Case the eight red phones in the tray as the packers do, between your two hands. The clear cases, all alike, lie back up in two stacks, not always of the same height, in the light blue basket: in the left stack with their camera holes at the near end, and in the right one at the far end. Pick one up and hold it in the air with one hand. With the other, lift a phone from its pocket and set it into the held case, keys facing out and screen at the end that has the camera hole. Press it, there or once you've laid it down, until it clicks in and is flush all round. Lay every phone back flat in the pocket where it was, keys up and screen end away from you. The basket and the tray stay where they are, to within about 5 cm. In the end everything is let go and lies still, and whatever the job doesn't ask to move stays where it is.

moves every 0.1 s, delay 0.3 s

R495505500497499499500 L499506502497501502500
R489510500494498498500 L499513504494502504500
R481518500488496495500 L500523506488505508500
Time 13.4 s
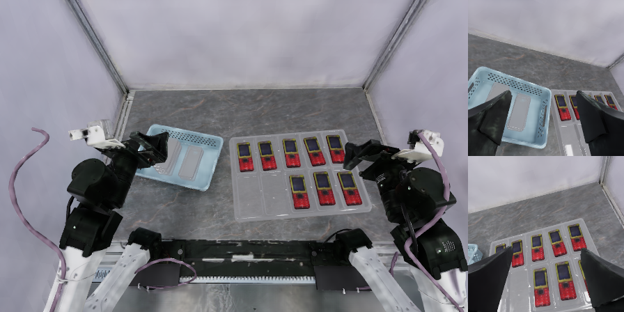C560 R580628333507512599597523490089 L443625341514503599591461488089

R479523500485497494500 L500532509484508512500
R481525499482499493500 L502537509481511514500
R483524498483501493500 L503536508481513515500
R483522497483501493500 L505531505482514515500
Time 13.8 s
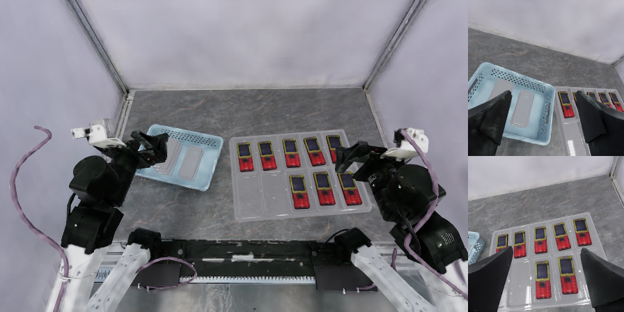C560 R573633334499520598598518497089 L441629343513510599593463492089

R481523496483500494500 L504526505483514515500
R482520497484500495500 L502524506484514515500
R483517497486500496500 L500525507484513515500
R486512496489500497500 L499526507484513515500
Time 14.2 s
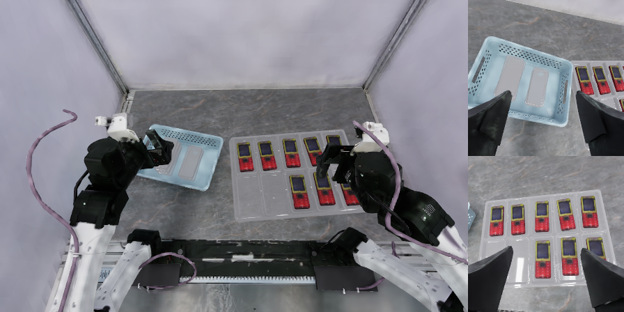C560 R564644334496541591600508501089 L440645346517536592596474493089

R487508496491499498500 L499524506485512514500
R492500496495500500500 L499512504491510510500
R493497497497500501500 L499507504493509509500
R494496497498499502500 L499502504495508508500
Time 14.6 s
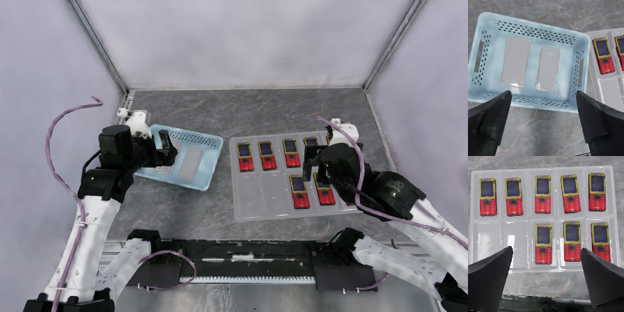C560 R558653334498557582600499503089 L440657349519558580598486487089

R494496497498499502500 L499501507495507507500
R495494498 L500499506497506505500
R497492498 L499498505498505505500
R498491498 L499495504499504504500
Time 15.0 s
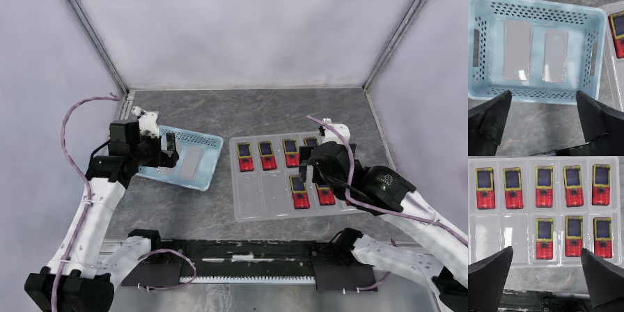C560 R556655334499562578600497504089 L439665350518569570598492482089

R499490498 L499495506499504505500
R499490498502500502500 L499497506499504505500
R499490498502500502500 L499494505500503504500
R499491499 L500494505500503503500
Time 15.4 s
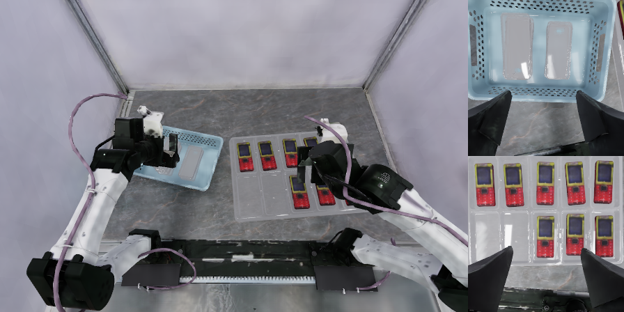C560 R555656334499564577600497504089 L439668350517574565598495480089

R500494499 L500494505500504503500
R502497500 L501493506500504503500
R502498500 L501492505501503503500
R502499500 L501489504502503502500
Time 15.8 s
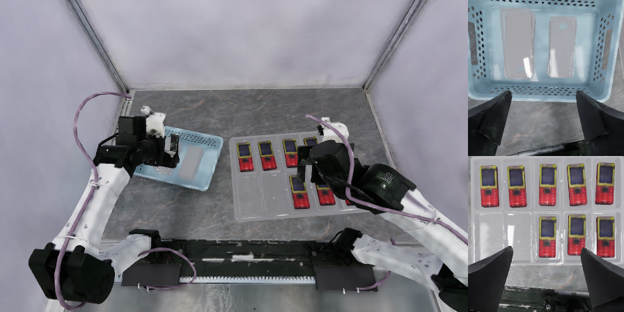C560 R554654333497563578600499505089 L438671351516577561598497479089

R502499501 L501488504503502501500
L501488504503502501500
L501487504503502501500
L501489504503502500500
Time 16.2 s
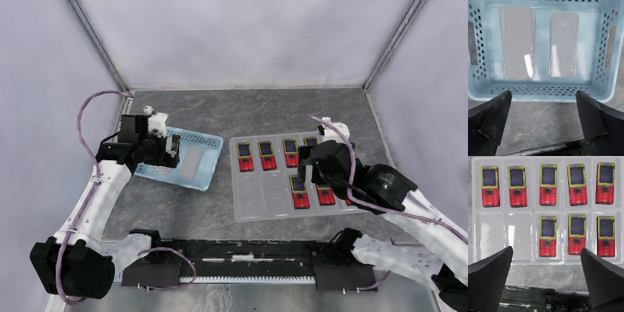C560 R554654333497563578600499505089 L438672351515579559597498477089

L501494502
hold
hold
hold
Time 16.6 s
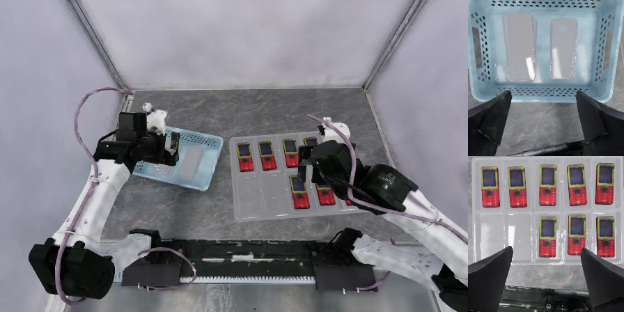C560 R554654333497563578600499505089 L438669352515577561597500476089

R500512502498501500475 L497508508498499500491
R500523503495501500475 L492516516495499500491
R500537505491501500482 L487525525493498501493
R499547505488500500500 L484528532493498501500
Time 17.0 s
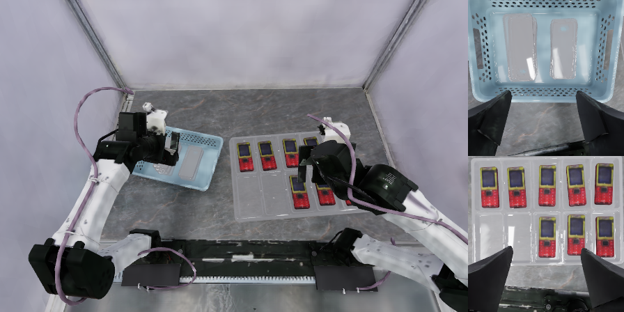C560 R555653333497562578600499504085 L438669352515578561597500476088

R495548505487498501500 L484524534495498501500
R492550504487496502500 L486521534498499501500
R490551505487496502500 L487520533499499500500
R491552505487496503500 L487521530499499500500
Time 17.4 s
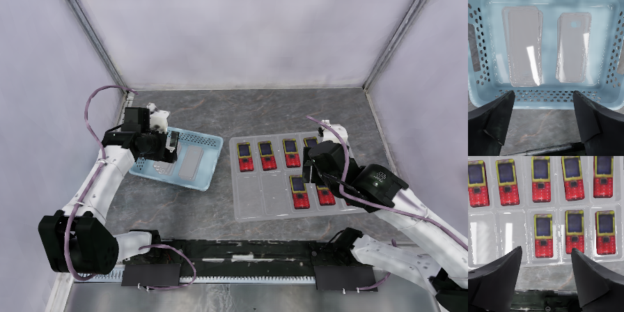C560 R557662334502567574600497500064 L435678357513585551597499477081

R490553505487496503500 L490521524
R491553505487496503500 L493521518501499500500
R491549504488495503500 L496519513
R491546504489496504500 L497518509
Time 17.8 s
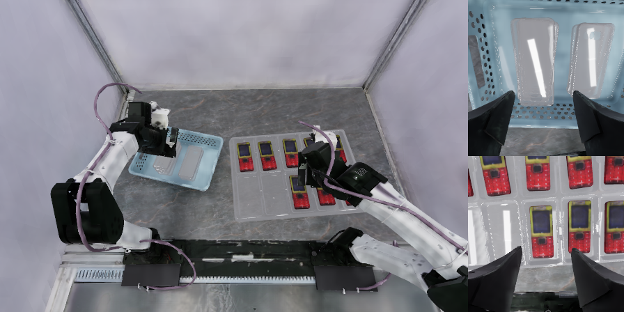C560 R557676336503576565600497499064 L431687365511588546598499479081

R492541503491496504500 L497520504
R492537502492496504500 L497521499
R492527501494496503500 L497518497
R493524500495496503500 L497514497
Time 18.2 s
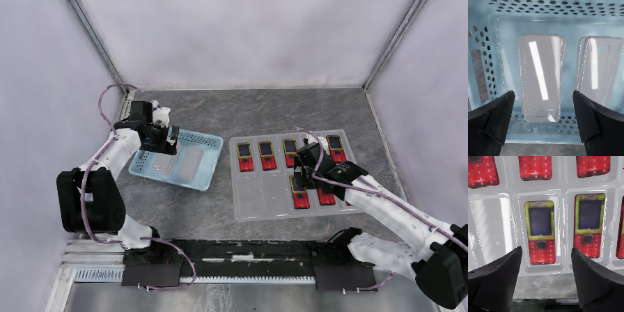C560 R557690337504583556600496499064 L430690369510587548598500479081

R494521499496497503500 L497511497
R496523497496497503500 L498511497
R497522495495497502500 L498511496
R497520495495497502500 L498510496
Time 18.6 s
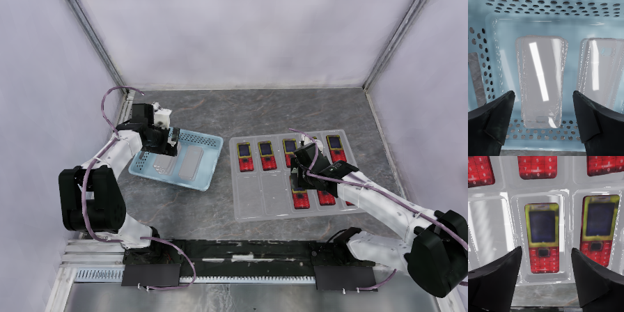C560 R556696339502585553600498500064 L430692370510587548598500478081

R497518495496497502500 L499506497
R498519495496497502500 L500502499
R498520494496497501500
R498517494496497501500
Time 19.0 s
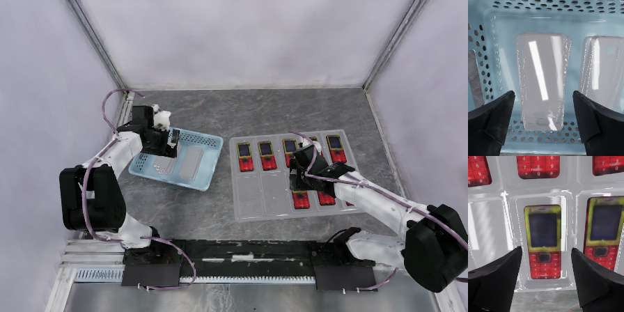C560 R556700339502585552600498500064 L429695369510588547598500479081

R498513494496497501500
R498510494497498502500
R498510493496498502500
R498510493496498501500
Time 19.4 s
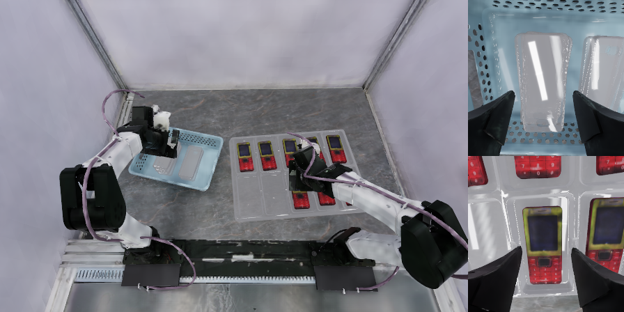C560 R556703340502586552600498500064 L429695369511587548598499479081

R499510492496498501500
R499509493496498501500
R500506495497498501500
R499503498
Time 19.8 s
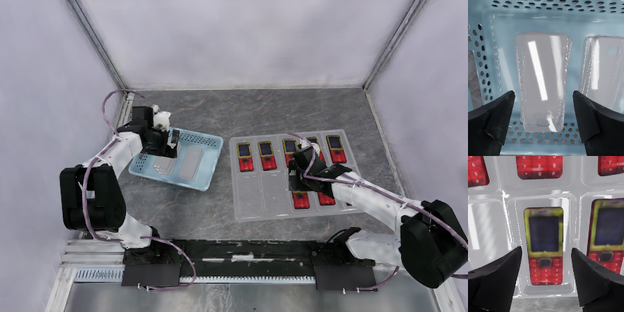C560 R556703340501586552600499500064 L429695369511587547598499479081

hold
hold
hold
hold
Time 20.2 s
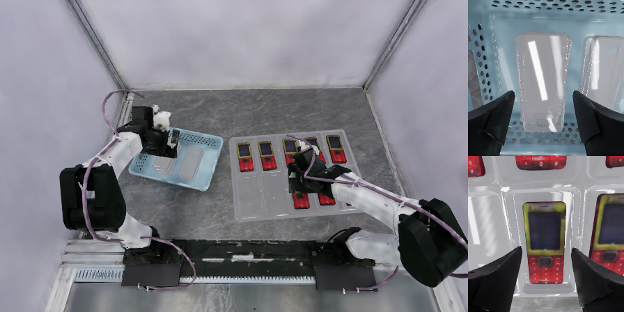C560 R555705338499587549600500502064 L429695369511587547598499479081

R501503500
R500506500
R500507501
R500507501
R500506503
R499505503501499500500
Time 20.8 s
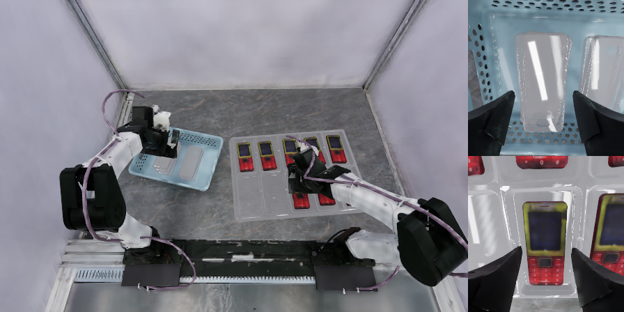C560 R555706338499587549600500502064 L429695369511587547598499479081

R499503503
R499501502
hold
hold
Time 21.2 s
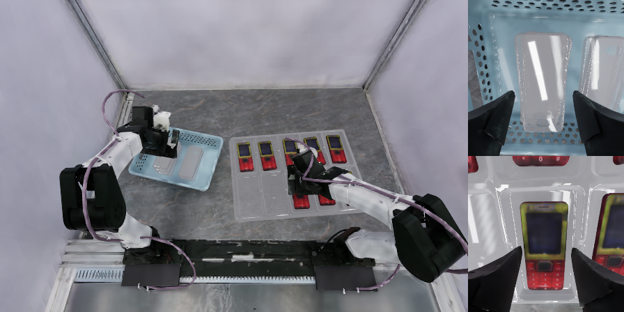C560 R555709338499588548600499503064 L429695369511587547598499479081

hold
R500499501501500500476 L500500500500500500463
R500499501501500500476 L500500500500500500463
R500499501501500500483 L500500500500500500474
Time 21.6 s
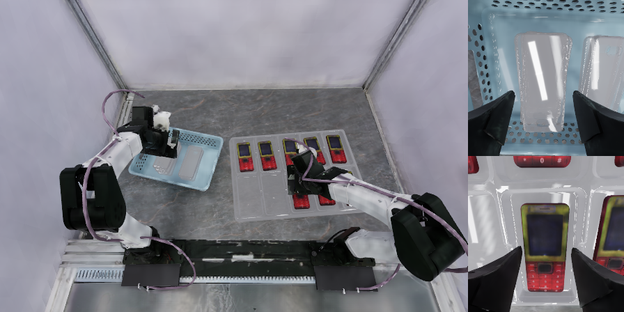C560 R555709338499587549600499503064 L429695369511587547598499479081

R500499501501500500485 L500500500500500500485
R500500501501501500485 L500500500500500500485
R500499501501501500485 L500500500500500500485
R501500501
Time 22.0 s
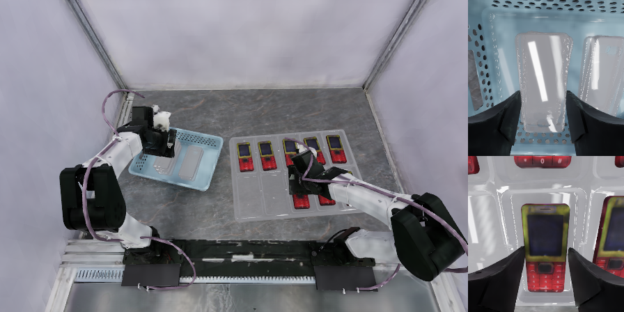C560 R555709338499587549600500504055 L429695369511587547598499479060

hold
R501487501 L500482500
R501474501 L500464500
R495455500498501503490 L508444496506503498490
R488438502495501507490 L515427496513506497490
R477437502491501512490 L524430490520510495490
R473447495485502516490 L531439487522514494490
R471464486479502517490 L536455487523516493490
R469475482475502518490 L537471485521517494490
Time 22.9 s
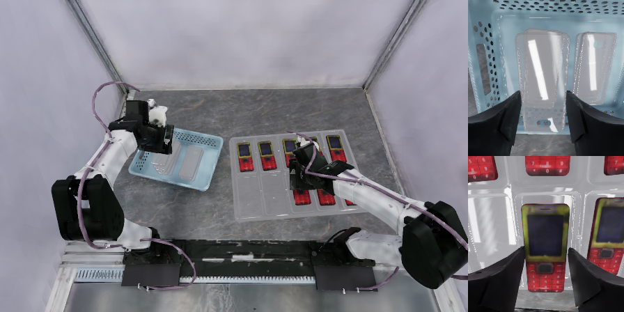C560 R553697340496587549600503504055 L430683367512585551598499478060

R467478482475502519490 L537478487522517494490
R465475484476503520490 L537474492525518494490
R465470486477504521490 L537469494528518493490
R465467488477504522490 L537465496529517493490
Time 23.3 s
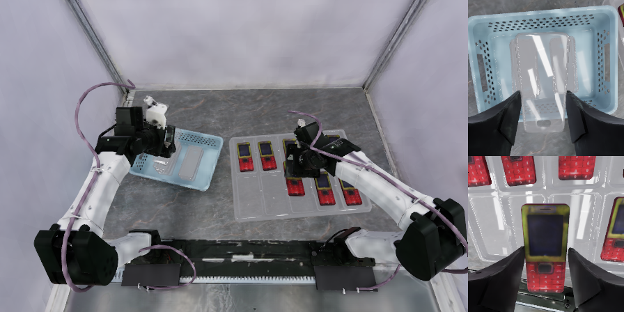C560 R545685341483591538598518501055 L440669359525571565594499466060

R466465488476505522490 L537464496530517493490
R467463487475505521490 L538464495529517493490
R467461487475505521490 L537464494529517493490
R468459487475504521490 L537462493530517493490
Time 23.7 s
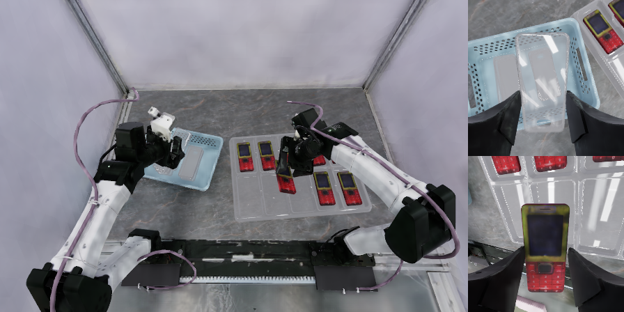C560 R536679340469592523594534493055 L450664353540554574587502451060

R470458488474505522490 L537461492530516492490
R471456489474505522490 L536461491530516492490
R473454489473505522490 L536459491530515492490
R473452490473505521490 L535458490531515492490
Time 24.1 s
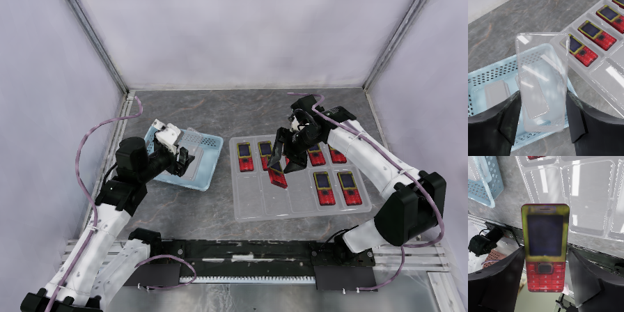C560 R528670341454588509586547482055 L460658348555533576579509439060

R476449491473505521490 L535457489531515492490
R478448493472505522490 L534456488532514491490
R479447493472505522490 L533456487531514491490
R480446494471505522490 L532455485532514490490
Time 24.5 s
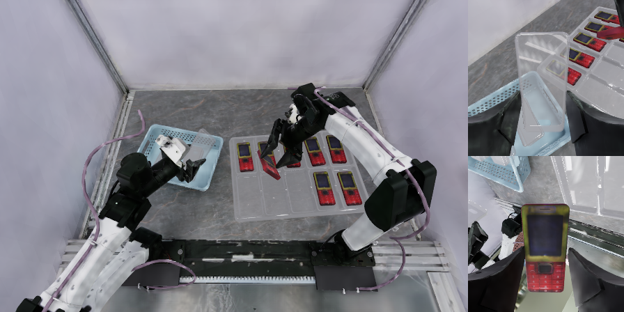C560 R521660342440580496577556468055 L470651343569511571569519430060

R478446493471505522490 L531453484532513489490
R477444492471505522490 L532454483532513489490
R475447489473504521490 L530457483530513490490
R474449488474504520490 L527458483530512490490
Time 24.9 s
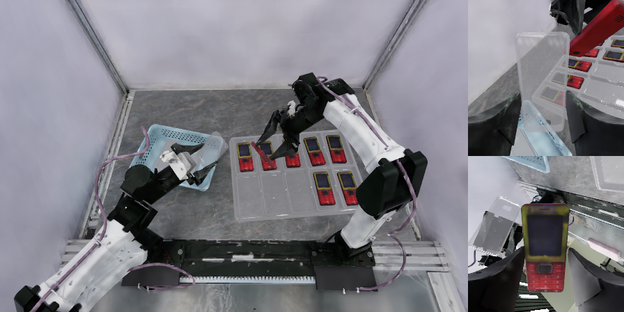C560 R516650344428568487565560454055 L481644337580491559559532426060

R475457486479503516490 L520462486526509490490
R475465485483501513490 L514467488521506491490
R478471484488500511490 L508471490517504492490
R483474484490499510490 L505477493514503494490
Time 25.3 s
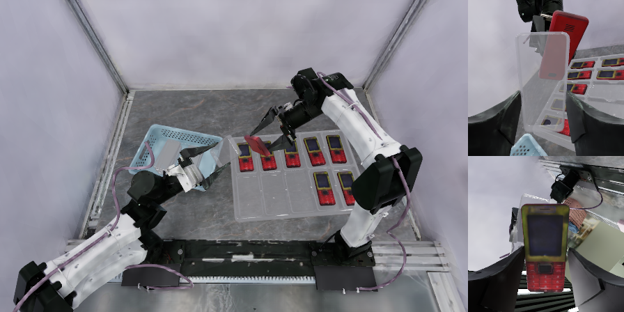C560 R511640344418554480554559439055 L490637333586474543550545426060

R487476484492499509490 L504481494511502495490
R489474483494499509490 L505485495509502496490
R490473481495498508490 L506487495508502496490
R490474480495498508490 L507489496508502497490
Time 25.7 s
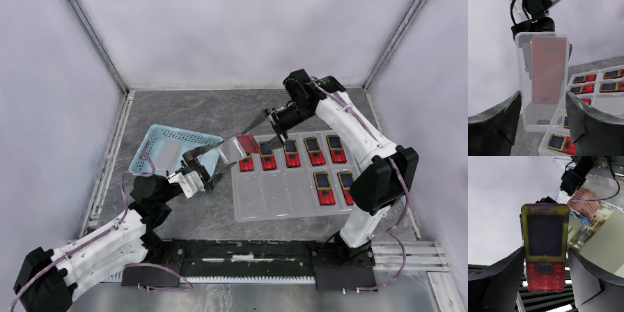C560 R505638343416549478550555433055 L494632330587465534549552430060

R492474482496497508490 L505490497507501497490
R494477484496497507490 L503491498506500497490
R496477485496497507490 L501491499504500497490
R498477485496497507490 L500491500504499497490
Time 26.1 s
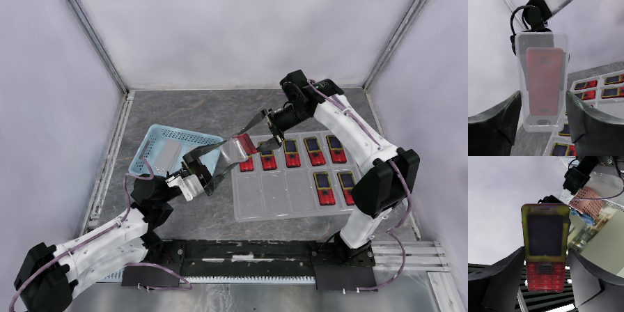C560 R503638342415548478549555432055 L495630329588462530547555431060

R498478485496497507490 L501493500503499498490
R498478485496497507490 L501494501502499498490
R498479486496497506490 L501496501
R499484489497498505490 L500496501
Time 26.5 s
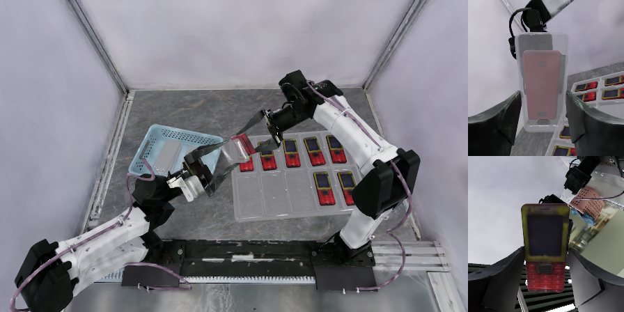C560 R502637341415548478548555432055 L496630328588461528547556432060

R500490493497499503490 L499496501
R501495498 L499497501
R501499500 L499498501
L499498501
